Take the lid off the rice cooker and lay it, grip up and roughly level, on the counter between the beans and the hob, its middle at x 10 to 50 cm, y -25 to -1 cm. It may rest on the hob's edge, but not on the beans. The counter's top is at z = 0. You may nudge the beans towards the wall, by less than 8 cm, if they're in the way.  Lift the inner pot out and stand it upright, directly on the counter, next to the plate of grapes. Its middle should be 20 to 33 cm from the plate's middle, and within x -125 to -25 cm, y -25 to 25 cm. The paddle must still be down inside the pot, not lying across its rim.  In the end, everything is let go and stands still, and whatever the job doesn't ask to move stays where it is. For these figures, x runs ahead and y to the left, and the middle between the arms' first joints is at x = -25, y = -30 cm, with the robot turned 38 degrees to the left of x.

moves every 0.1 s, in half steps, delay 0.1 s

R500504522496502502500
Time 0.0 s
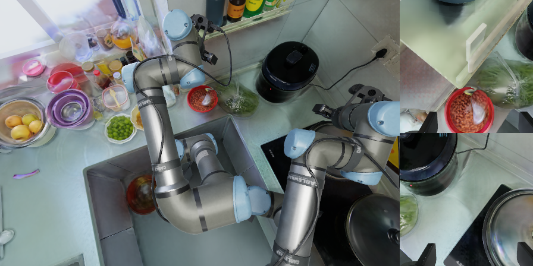C571 R615663325523588542588501452088 L498663391524587543588499452087

R501508542495502503500
R502516580490504507500
R503520599488506508500
R504524628486508512500
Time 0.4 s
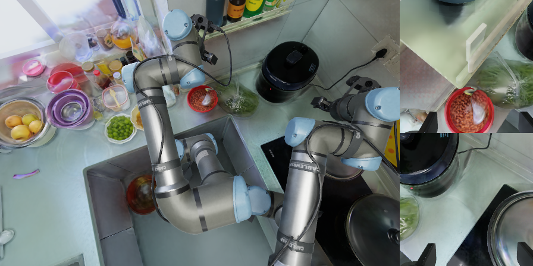C571 R615665334521590538587501450088 L498663391524587543588499452087

R503526640483510511500
R503530648482510513500
R503532648481510512500
R503530648482510513500
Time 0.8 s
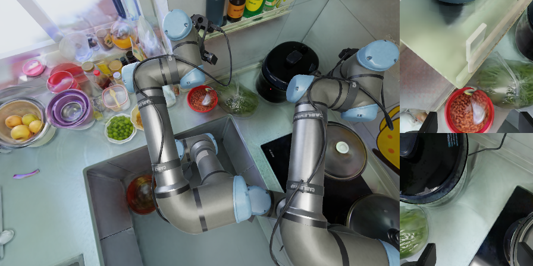C571 R616670360516595527583502444088 L498663391524587543588499452087

R503530648481510512500
R503532648482510513500
R503532648481508512500
R502530647482508513500
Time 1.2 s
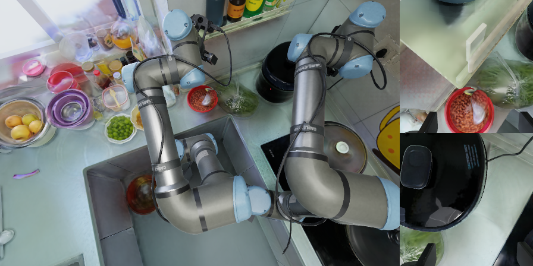C571 R617675387510598515579501439088 L498663391524587543588499452087

R503530644481510512500
R503528626486508512500
R503526608487508509500
R500520576490504507500
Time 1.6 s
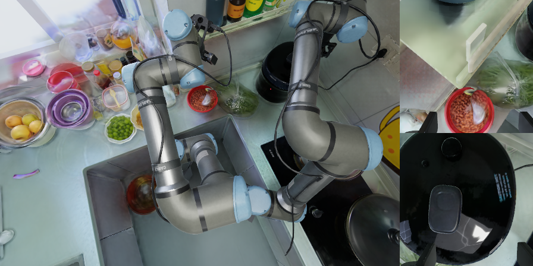C571 R618679410504600505576500435088 L498663391524587543588499452087

R502516557491504504500
R500508527
R499504512
hold
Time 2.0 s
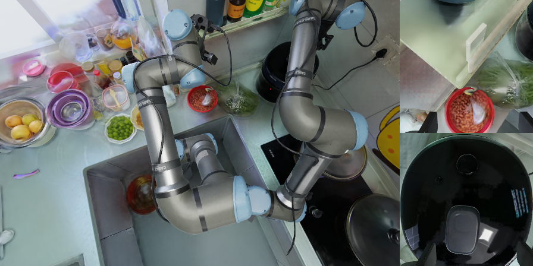C571 R618682422500600500575500433088 L498663391524587543588499452087

hold
R495520507500508500495
R489538514500514500495
R486558521503522501493
R486564521503522501500
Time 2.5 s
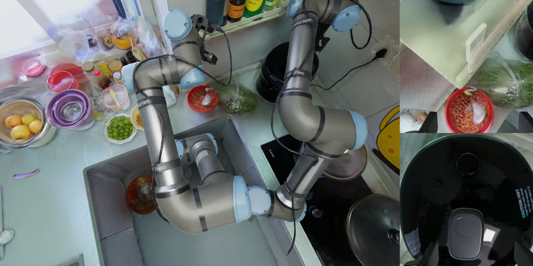C571 R617686423500600500571500429083 L498663391524587543588499452087

R489566514500516500500
R493558508
R497552504
R500548500
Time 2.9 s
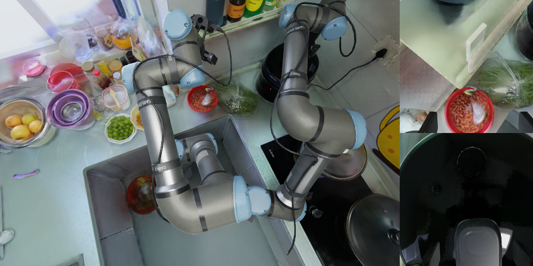C571 R615696426500600500564500423081 L498663391524587543588499452087

R500526500500500500460
R500510500500500500460
R500496500502500499460
R500496500502500499460
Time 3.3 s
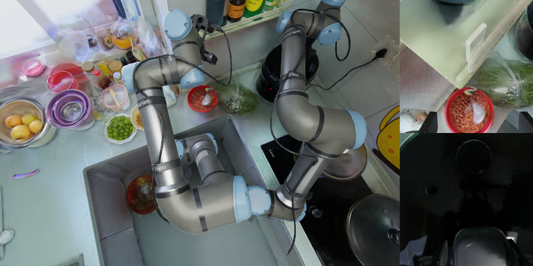C571 R615703426500600500564500423066 L498663391524587543588499452087

R500498500500500500460
R501498502500500500460
R501498502500500500460
hold
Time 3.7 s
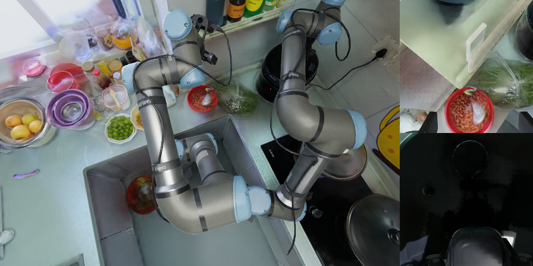C571 R615703426500600500564500423055 L498663391524587543588499452087

hold
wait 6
R500476500
R500452500
R499420498
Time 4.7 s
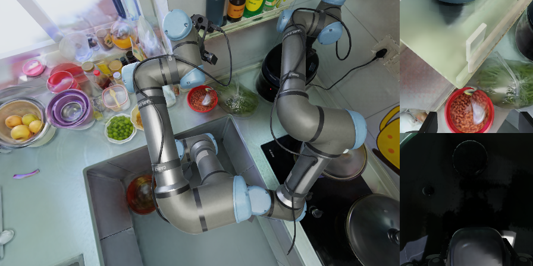C571 R615700426500600500564500423055 L498663391524587543588499452087

R497408495
R486430453500498500490
R473462415500496500490
R459494373500492500490
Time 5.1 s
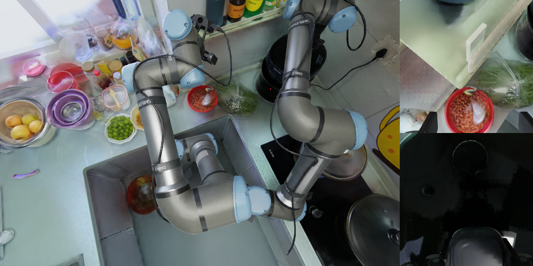C571 R614686424500600500564500423055 L498663391524587543588499452087

R455502366501492502490
R453514356500492500490
R454514360500494500490
R453514358500494500490
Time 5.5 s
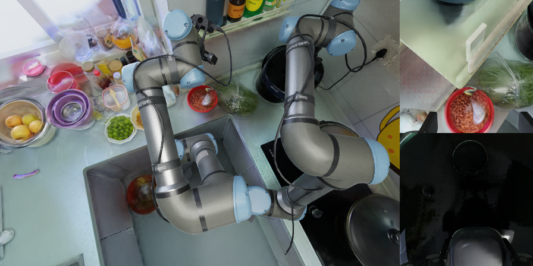C571 R606686396500600500568500427055 L498663391524587543588499452087

R456514359500494500490
R453514358500492500490
R454516360500492500490
R454520360501492502490
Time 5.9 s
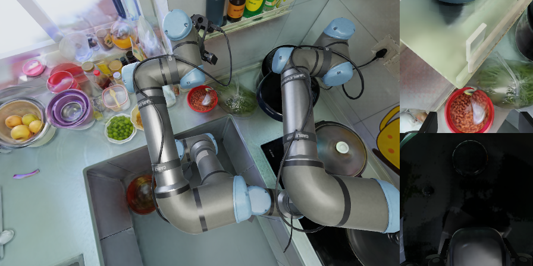C571 R597689369500600500571500430055 L498663391524587543588499452087

R454524360501494502490
R460554379500494500490
R467580398
R479614441
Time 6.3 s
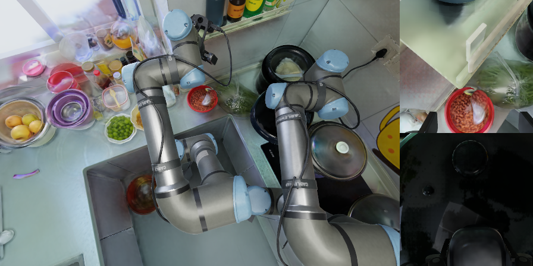C571 R590695345500600500574500433055 L498663391524587543588499452087

R489624470
R497636495
R498638496
R497632499
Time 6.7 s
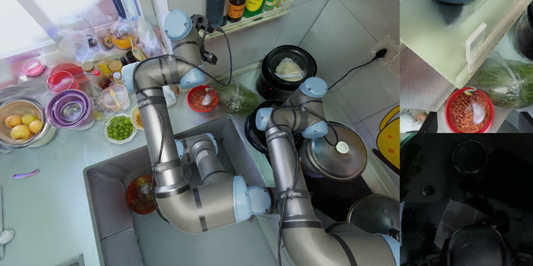C571 R588718339500600500574500433055 L498663391524587543588499452087

R499624498
R499596498
R500574500
R500550500
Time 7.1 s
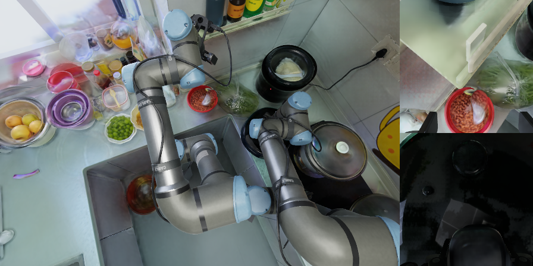C571 R588737339500600500574500433055 L498663391524587543588499452087

R499542498
R499536498
R499534498
R499524498
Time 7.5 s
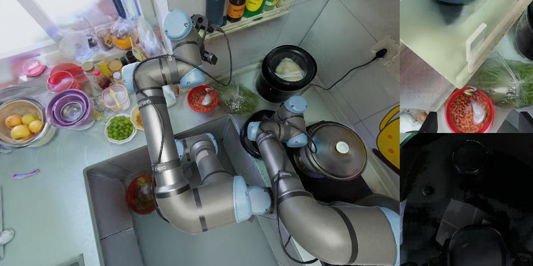C571 R588745339500600500574500433055 L498663391524587543588499452087

R499512498
R499504498
R499504498
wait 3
R500500500500500500521
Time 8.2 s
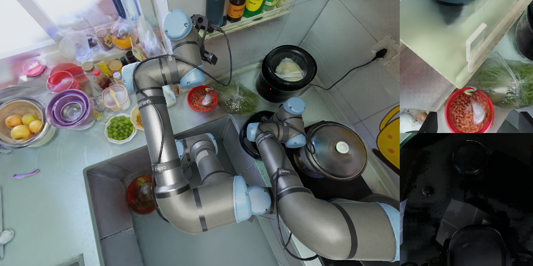C571 R588747339500600500574500433055 L498663391524587543588499452087

R500500500500500500521
R500500500500500500521
R500500500500500500516
hold
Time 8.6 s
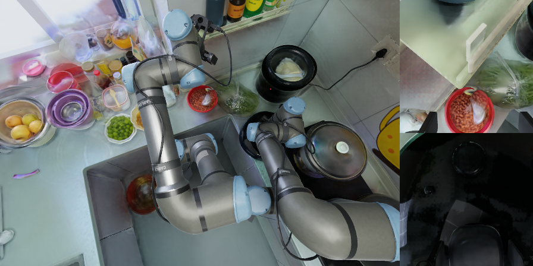C571 R588747339500600500574500433074 L498663391524587543588499452087

hold
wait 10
R500478500 L510508479
R500454500 L521516461
R504412503 L536528433
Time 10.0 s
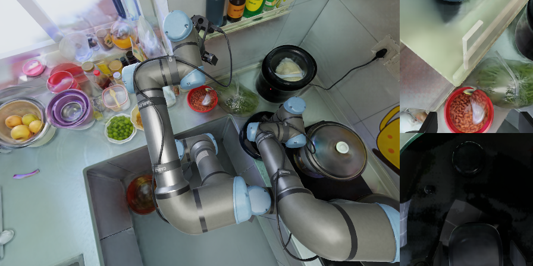C571 R588745339500600500574500433076 L499664389524587543588499452087

R505390506 L543532420
R514364515500500500492 L548540413
R521356523500500500492 L551544419
R530348534500500500484 L550548435499518512500
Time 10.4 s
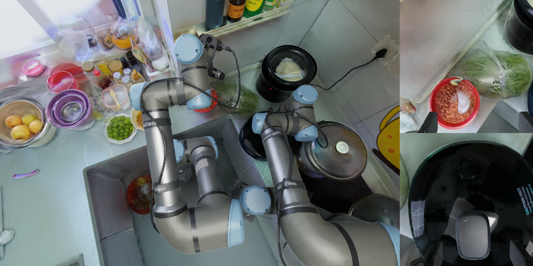C571 R589728340500600500574500433076 L505669376524587543588499452087

R534352541500500500492 L546546450498536523500
R554378567496500500488 L544546467497554535491
R572404589491500500495 L541548475496560538491
R590448614487500500492 L542550481496564542486
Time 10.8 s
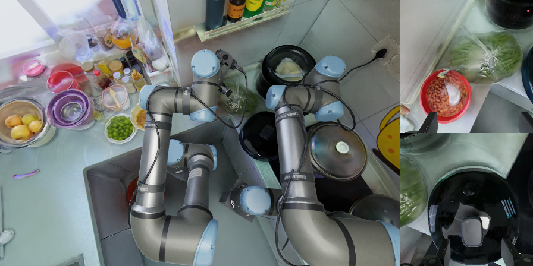C571 R595701348500600500574500433060 L514677366521590538577509437087

R596476620484500499500 L541552484496564542494
R598498625481502498494 L544550489496564542489
R598498625481502498500 L546546493496564542494
R598498625482502500495 L554542496500564536490
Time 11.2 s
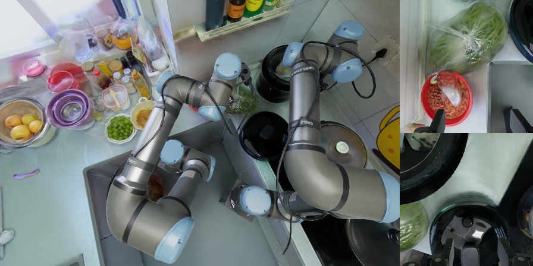C571 R614694372500599488574492433051 L523688363508596528535524410070

R597500622482500500500 L559542497504566530495
R581512607484500499500 L572540500511568508492
R564524593486500498500 L582542504516570492495
R545540572493500499500 L592536505519570479492
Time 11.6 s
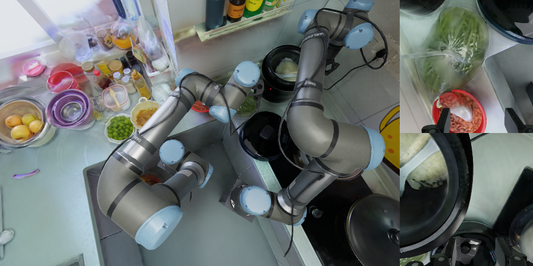C571 R629694392501598479574485434047 L533694363504596529496529404062

R535548561 L596532508521570480495
R521550543 L596528508520570481493
R515544535 L594530509520568481500
R509526518 L573524508514554484495
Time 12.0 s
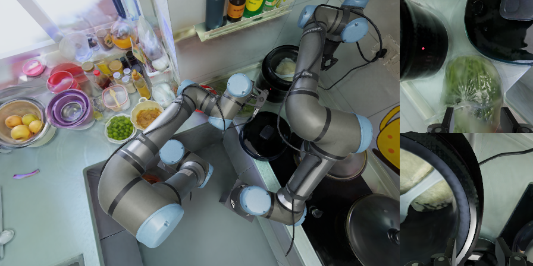C571 R635701404501597476574483435047 L550700364531589533460543419054

R506510508 L555520506512540487500
L526510503504520496500
L510506502502508499500
hold
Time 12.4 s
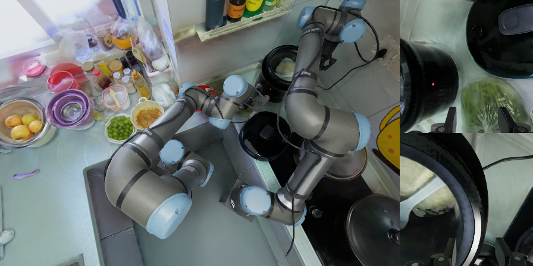C571 R636704407501597476574483435047 L561704365547584528443553437049

hold
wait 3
R499518498
R501536497
R501550497500502500500
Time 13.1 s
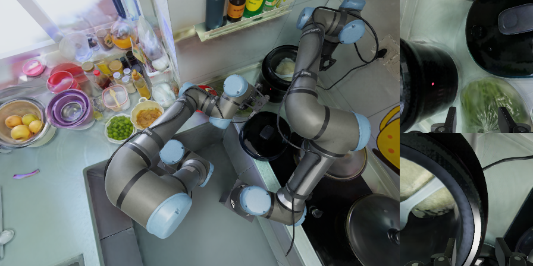C571 R636705406501597476574483435047 L561704365547584528443553437049

R502546499
R500540500
R500532500
R500520500
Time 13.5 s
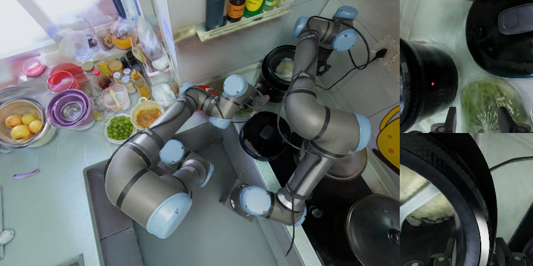C571 R637715406501597475573483434047 L561704365547584528443553437049

R499514498
R497506499
hold
hold
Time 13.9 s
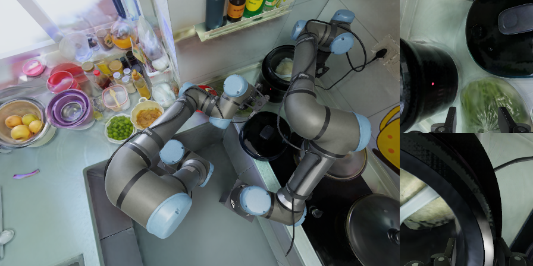C571 R637718406501597475573483434047 L561704365547584528443553437049

hold
hold
R500498500500500500495
R500496500500500500495
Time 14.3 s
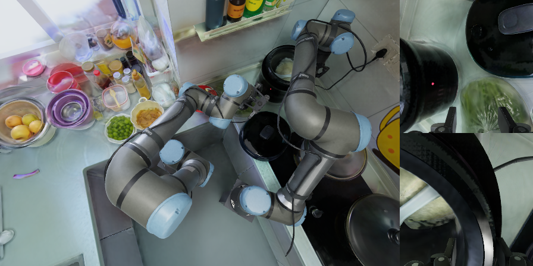C571 R637718406501597476573483434047 L561704365547584528443553437049

R500496500500500500460
R500498500500500500460
R500498500500500500460
R500498500500500500474
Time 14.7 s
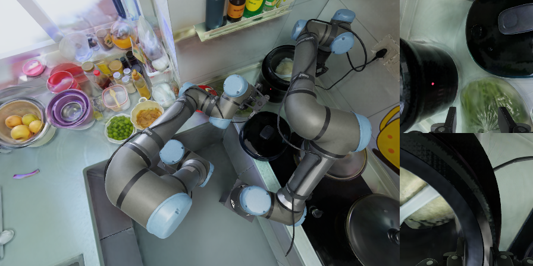C571 R637718406501597476573483434027 L561704365547584528443553437049

R500498500499500498479
R500500500499500498479
R501500502500500500479
hold
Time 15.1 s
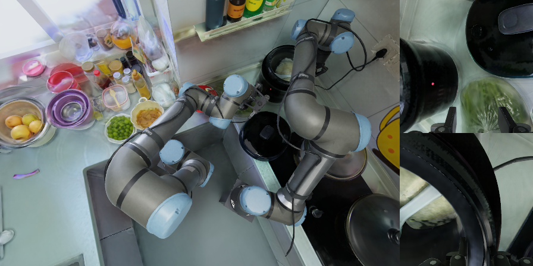C571 R636717406501597475573482434022 L561704365547584528443553437049

hold
hold
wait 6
R500490500
R499480498
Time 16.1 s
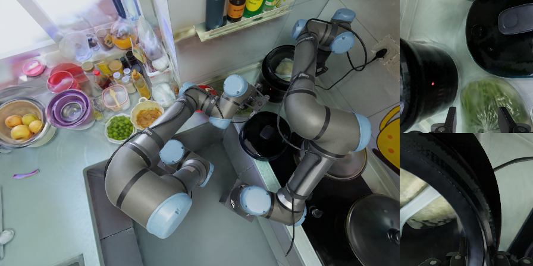C571 R637717406501597476573483434021 L561704365547584528443553437049

R500472500
R502468499
R502458499
R501454497
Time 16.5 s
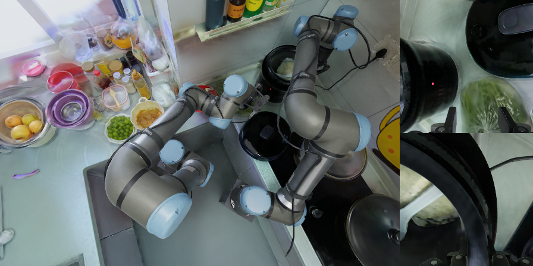C571 R636713406501597476573483434020 L561704365547584528443553437049

R504450498 L507494505
R504452498504500503490 L513490512
R504454498510500511490 L526482525
R503456496515500517490 L535478534
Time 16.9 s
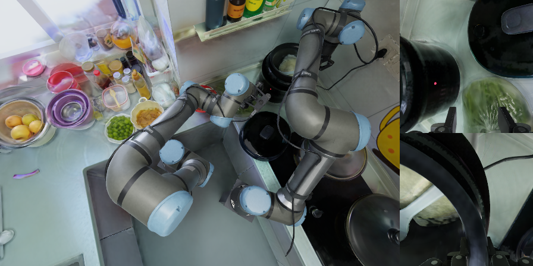C571 R636705406499597476573485434020 L563703367546584528443553437049

R503450496519500520490 L550468546
R502450499521500519490 L556462555
R502454499521500519490 L564458562
R504456498520500517490 L568458564
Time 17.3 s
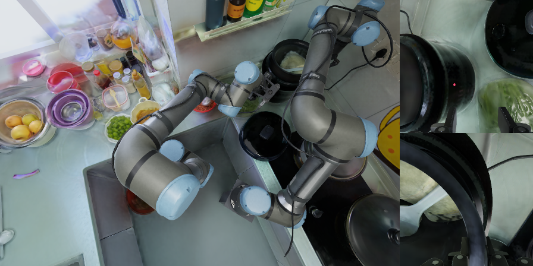C571 R636700406488598485574499433018 L570698374546584529443553437049

R503472496512500510490 L568464564498498501500
R503482496504500504490 L565468563498494501500
R504492498 L564476560495486503500
R504492498 L562478556496482504500
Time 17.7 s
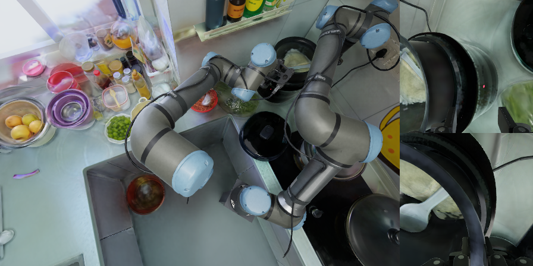C571 R636695406481598493574510433016 L582691386546584529444552435049

R504496498 L556484550494482505500
R504496498 L552486546496484504500
R504496498 L539490534495488503500
R504496498 L530492525496490502500
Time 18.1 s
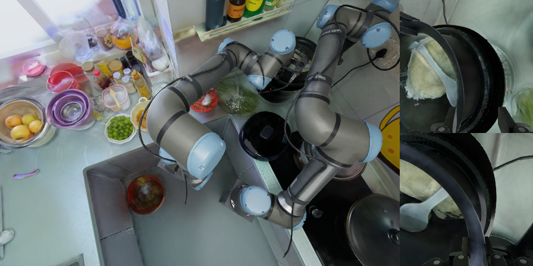C571 R636695406480598493574510433016 L594688397540587531451548427049

R504496498 L514496511
R504496498 L508498503
R504496498
R504496498
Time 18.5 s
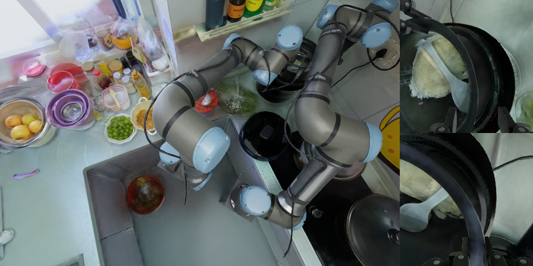C571 R636695406480598493574510433016 L596687400538587531453547425049

R504496498
R504496498
R504496498
R504496498
R504496498 L508518507
R504496498 L516536514
R504496498 L523556520
R504496498 L524560521
R504496498 L522556518
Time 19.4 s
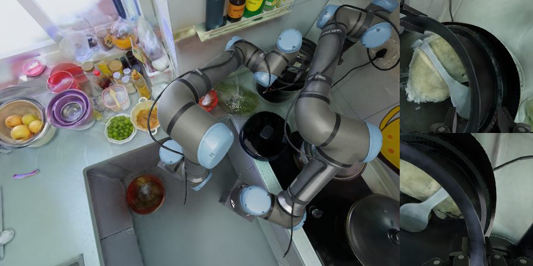C571 R636695406480598493574510433016 L599693402538587531453547425049

R504496498 L520548517
R504496498 L515540513
R504496498 L515536513
R504496498 L508522507501500502460
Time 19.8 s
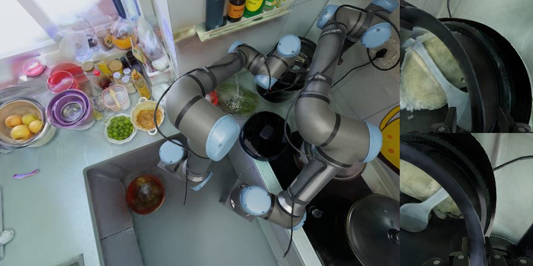C571 R636695406480598493574510433016 L603701405538587531453547425049

R504496498 L504512503501500502460
R504496498 L500502500500500500460
R504496498 L500500500500500500467
R501496497 L501498502500500500475
